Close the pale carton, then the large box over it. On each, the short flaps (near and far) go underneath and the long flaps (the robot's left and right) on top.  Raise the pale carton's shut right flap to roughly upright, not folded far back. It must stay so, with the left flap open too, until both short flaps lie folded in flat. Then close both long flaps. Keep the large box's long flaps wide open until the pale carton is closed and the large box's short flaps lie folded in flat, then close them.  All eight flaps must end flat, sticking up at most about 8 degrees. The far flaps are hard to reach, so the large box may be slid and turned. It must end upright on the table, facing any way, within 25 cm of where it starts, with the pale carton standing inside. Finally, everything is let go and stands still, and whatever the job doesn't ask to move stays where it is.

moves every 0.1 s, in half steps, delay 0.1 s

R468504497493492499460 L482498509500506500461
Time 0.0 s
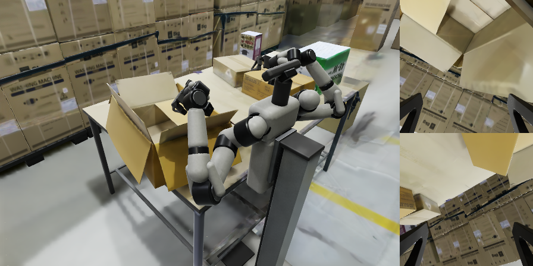C534 R574620561451563560413461470089e660648517 L479622482453564561454541421089e505649388

R441508496484484500460 L466496519502510501461
R449506496487484500460 L469496516503506500473
R455496486491490498460 L474492515503506503493
R448492475488490498461 L468490517502506504500
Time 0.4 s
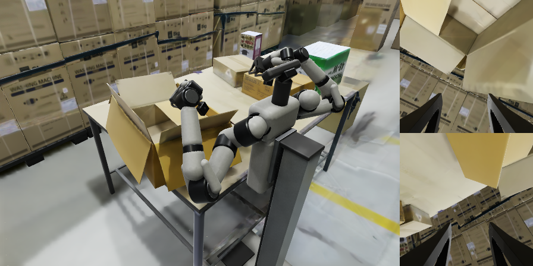C534 R565622560447568551415460465032e659643522 L474622485456564563450541424047e502647389

R437494466487488494476 L463490519502506504500
R442494460487490494500 L469488519501508506500
R444492454488490493500 L468490520501508506500
R449490452488490493500 L468488520502506504500
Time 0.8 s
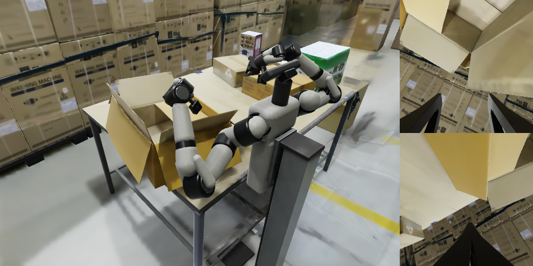C534 R554622553446573541417460463000e655634530 L468621489458563566445540427048e498644391

R450490448486492491500 L469490521500506503500
R451488446486494491500 L468488520499506504500
R452488448489494491500 L469488521501506506500
R454488446489496491500 L468488523501506506500
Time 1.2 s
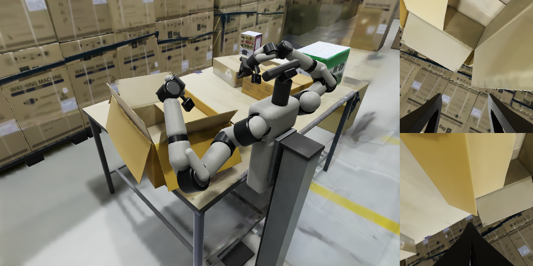C534 R544621542449580532416461461000e649623536 L462619492460562567441539429048e494640393

R452488445489498491500 L465490523499506504500
R451488446492498491500 L464488525497506503500
R450492448492500491500 L461488528497508503500
R447496448492502491500e449408502 L459488531497508503500
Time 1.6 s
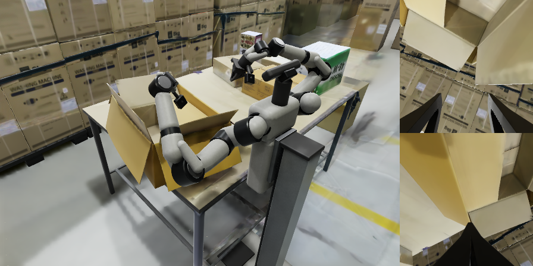C534 R535620532454585525414464463000e641609541 L455617497463562569437537432048e490635397

R447498451494504492500e447408495 L459490531496506505500
R443508466498508490500 L454490537492506504500
R438522478499512489500 L449492543490506502500
R439524489498514490500 L450494542490506502500
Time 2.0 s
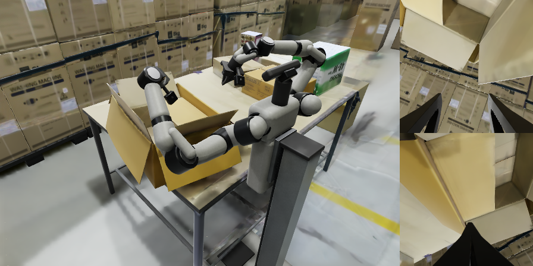C534 R524621524460588524411468468000e630594541 L446616503465565568434534433048e485627403

R449536502498514490500 L461498541487506503500
R452544517499516489500 L463502539484504500500
R456548526499516489500 L465504539484504500500
R466552529500514490500 L471506535484504500500
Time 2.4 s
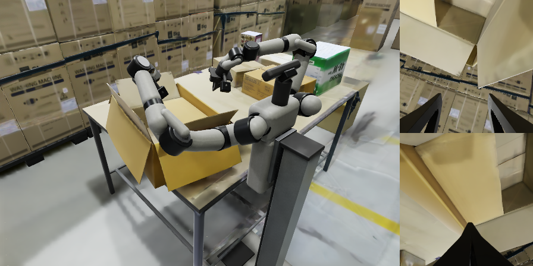C534 R514629525469591526406475477000e617585540 L438617511468571563432529433048e481616412

R478560533500514490500 L476510532486502499500
R485562534502514488500 L479510529486500499500
R495562537502514488500 L484510526486500499500
R506560544502514488500 L488512524486500499500
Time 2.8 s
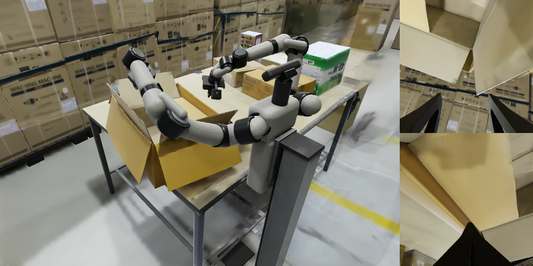C534 R510641531478593530403482485000e608583540 L432619516470578555432523430048e479607421

R511556543500514490500 L495512522487500497500
R520552542500512490500e496526520 L497512516488500495500
R523542545502510491500e506530521 L498512512490502497500
R527538543499510492500 L498512509493500496500
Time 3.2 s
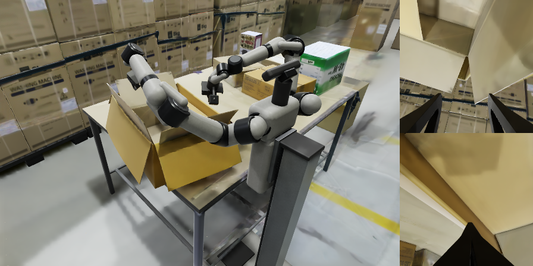C534 R512650539486593533401488492000e605585542 L431622519471583548433518428048e479601428

R520524532499508494500 L501510508495500496500
R518514525501506496500 L501508506495500496500
R517512524501506496500 L500504503496500499500
R518514522501506496500 L500506503496500499500
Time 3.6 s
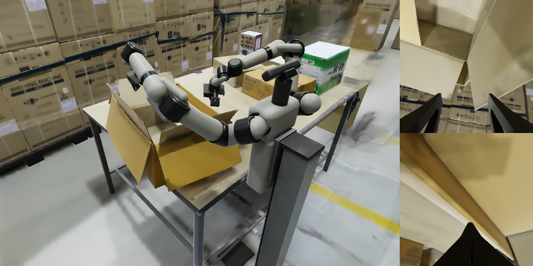C534 R515655544490594534400491496000e607589545 L431624521473586544433516428048e479599431

R514512517e511520512 L500504503
R513510516e511522512 L499504502497500497500
R511510515497504497500 L500504500e503486505
R511506515 L500504500
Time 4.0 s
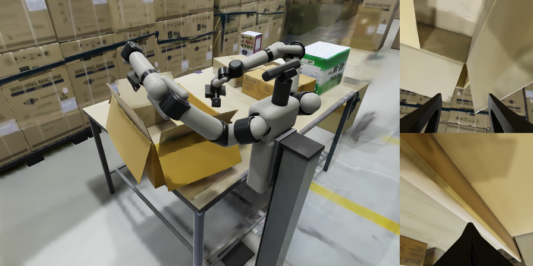C534 R517657547492594534400493498000e608591546 L431625521474587542433515427048e479598433

R511508515500504497500 L502498504500500500500
R511508512 L496498502
R509506508
R506502505
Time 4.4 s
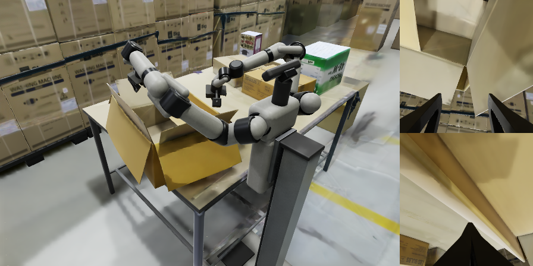C534 R519658549493594534400493499000e609592546 L431625521475588541433515428048e480597433

R503500503
R503502503
R503502503
R503502503
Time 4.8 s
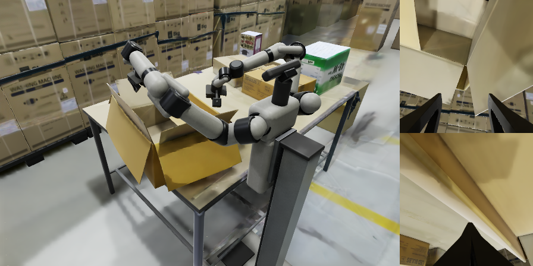C534 R519658549493594534400493499000e609592546 L431625521475587542433515427048e480597433

R503500503
hold
hold
hold
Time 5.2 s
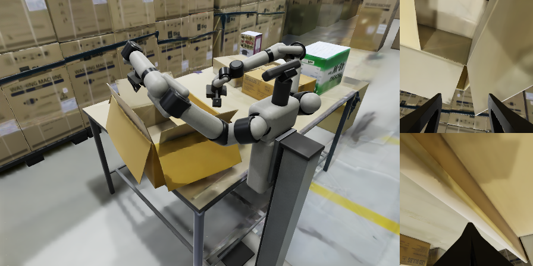C534 R519659550494594534400494499000e609592547 L431625521475587542433515427048e480597433

hold
R487514479494500501500
R473530454489500501500
R474530453489498501500
R480538458486500501500
R482550459480504502500e473536517
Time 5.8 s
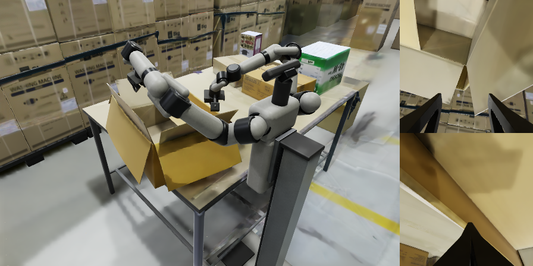C534 R516664543494596529400494499000e604593547 L431625521475587542433515427048e480597433

R486542467484504500500e477532515
R509546492487510494500
R524548515485516493500
R521540515487514494500
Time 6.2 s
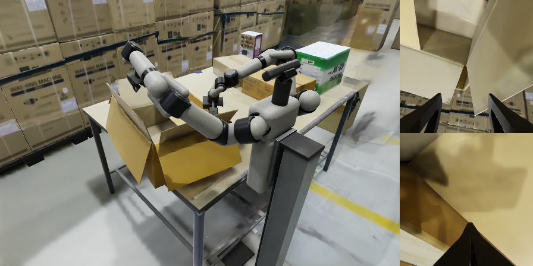C534 R516673540497598519400497504000e602599550 L431625521475587542433515427048e480597433

R521520515494512495500
R520500517502508494500
R525496526507508495500
R531498531508508494500
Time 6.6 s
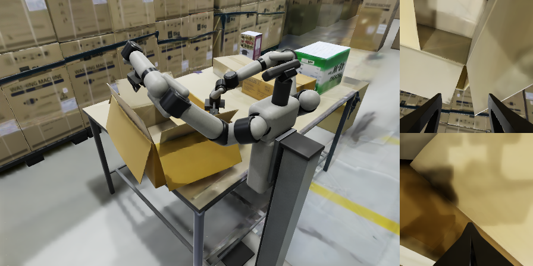C534 R520677543502599516401500511000e604601551 L431625521475587542433515427048e480597433

R533500538509508492500
R535502539510508490500
R537502543512508492500
R538502545512508492500
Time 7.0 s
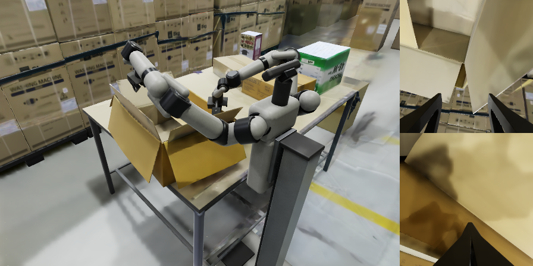C534 R525676550506597522401503515000e607600551 L431625521475587542433515427048e480597433

R540502546509508492500
R539500547509508492500
R537500549511506493500
R533500548509504495500
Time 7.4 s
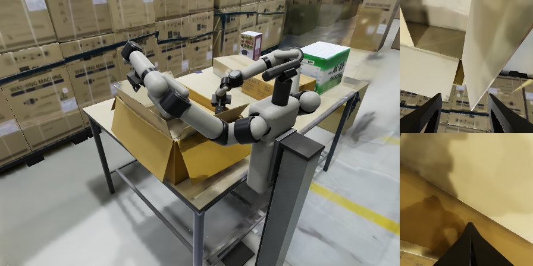C534 R532676559511595529402506520000e611599550 L431625521475587542433515427048e480597433

R523500529505502497500
R518500525504502495500
R520500527504502495500
R520500532505504497500
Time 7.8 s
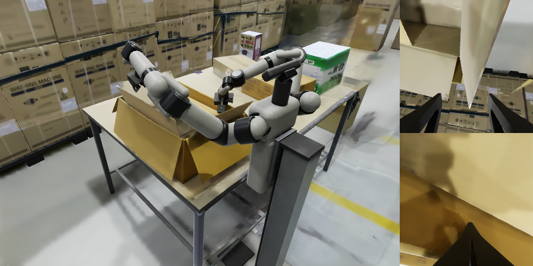C534 R535677566514594533402507521000e614599550 L431625521475587542433515427048e480597433

R513498521
R510498516
R510498516
R510498519
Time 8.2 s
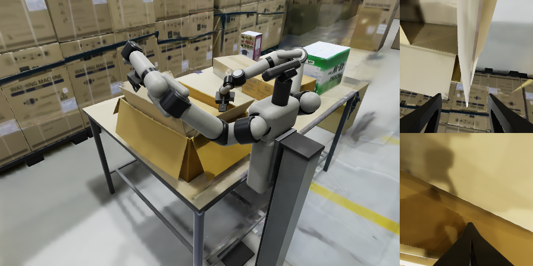C534 R538676570515593534403507522000e615599550 L431625521475587542433515427048e480597433

R510498516501502498500
R512498517
R510496519504502498500
R507496514
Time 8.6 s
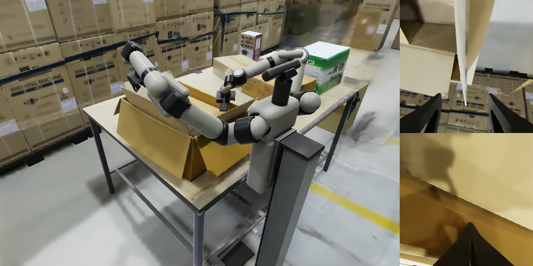C534 R539676572515592535403508522000e617599550 L431625521475587542433515427048e480597433

R505498507
R503498505
R503496505
R502496504
R502496504
R502496504
R502498504
R500498503
R500496503 L503530505492502494500
R500498503503498500500 L507560511485504487500
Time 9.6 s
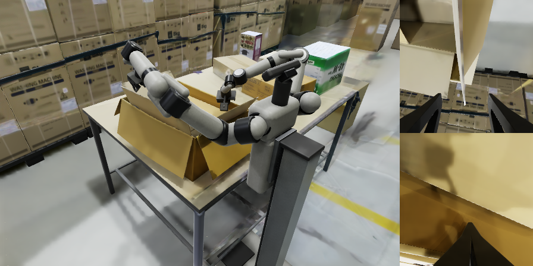C534 R540676573515592536403508522000e617599550 L431625521475588541433515427048e480597434

L511560512485506487500
R499498502504496501500 L520560514487508487483
R499498502506496502500 L520558514489508485483
R498498499505496504500 L515546510493506489460
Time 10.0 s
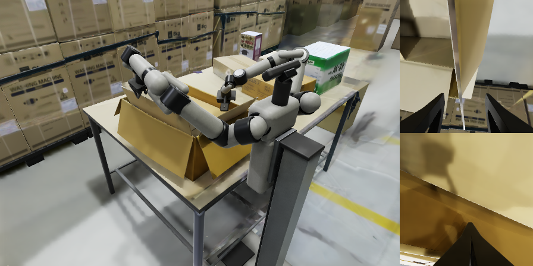C534 R540676573515591538402508521000e617599550 L432636523482592534432513428036e479597440

R498498499503496503500 L508528506497502495470
R499498504 L507504501501500498483
R498498509503496503500 L511496496500498500493
R500500531505498504500 L522490482500490500494
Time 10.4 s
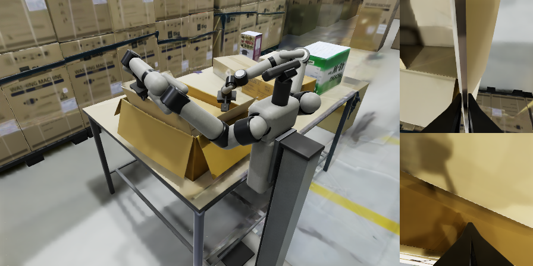C534 R540676573514591540402507519000e618599550 L434640524486594533432515428007e479598441

R500500550507500504500 L534484471498482499494
R500500557506502505500 L535484467498480499495e510478431
R498498556506500505500e511524506 L530484467499482502495
R496498559506498505500e512526507 L530488467499480504495
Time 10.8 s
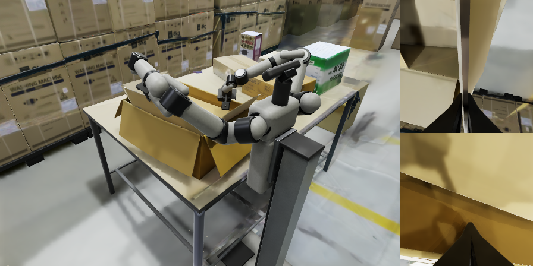C534 R540676581512589543402505517000e619600550 L441639521485594531440516422005e480596431

R496500561505500507500 L534492466499478504495
R496500564505500507500 L536494465497476503495
R495500569506500508500 L539496465496476502495
R493500572509500508500 L541498469496476502495
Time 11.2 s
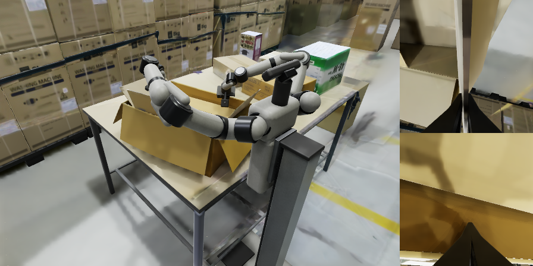C534 R539676591507588546401501515000e620603551 L450638516480594529452516414005e481598420

R490500572509498508500 L544500472496476502495
R487498572509498508500 L546498476495476503495
R487498572508498509500 L549498478495474503495
R487498572508498509500 L552500481495474503495
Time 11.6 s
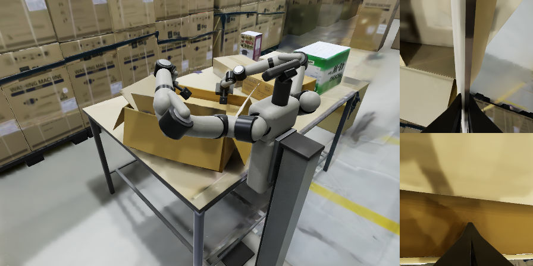C534 R536676603501587550401495511000e618605552 L460638513476594526467517407006e482603413

R485498571509496508500 L552500484493474502494
R484498570511496509500 L553502486494476501494
R481500567511496509500 L556502486492476501494
R481502564509496508500 L556502489492474501494
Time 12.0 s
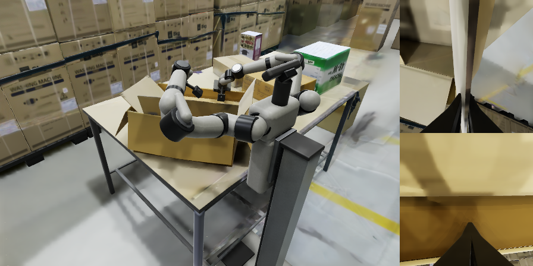C534 R531676614494584554401488506000e615606554 L471637513472593522483518403007e483602411

R481502564509496508500 L557502490492474501494
R480502562509496508500e462500505 L558504493492476501494
R480500562509498508500e461500504 L558506496492478501494
R480498556509498508500 L555508496490478500493
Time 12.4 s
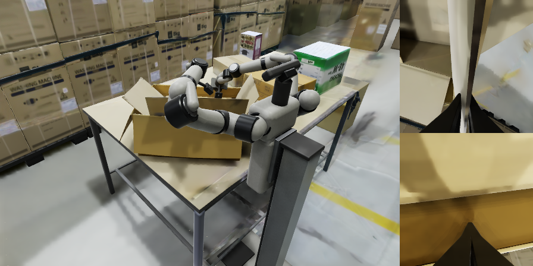C534 R526676624486581557401483501000e609608555 L482636514468593517500518402007e487592415

R476498551508496509500 L555512496490478500493e527448540
R483500543508496506500 L548518495491480498493e521462541
R487500538507496504500 L539526496491484498493
R494500516504496501500 L521530494490490497525
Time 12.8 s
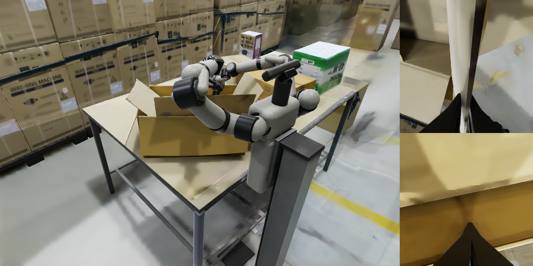C534 R522676631481578560402479497000e603609555 L492636516465593514512519402008e492582421

R500500500500500500500 L500500500500500500525
R500500500 L500500500500500500520
R498502496
R493500496 L507504498
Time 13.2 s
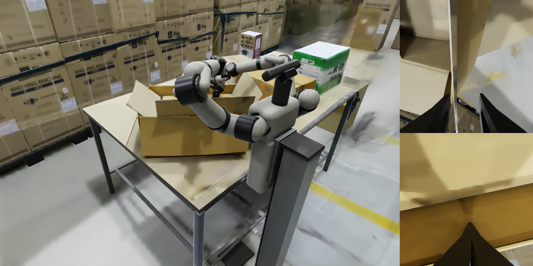C534 R523676632483578561402480497000e603609555 L492637516464593512514518403030e493580423

R492500494 L505502497
R492500494 L505502497
R484492466498494499500 L505490494
R474484440497490497500 L506478492
R475480443497492497500 L505478494
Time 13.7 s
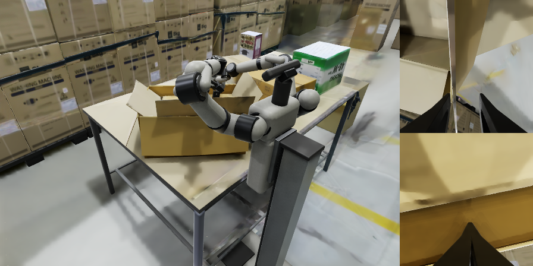C534 R522676629483578560402482496000e603608555 L492636516463592511514517403030e493580423

R478474448498494499500 L503472490499498494500
R480478439498494499500 L503462484498498490500
R471480422497490497500 L503454484500496487500
R481484451498494499500 L502470491501498493500
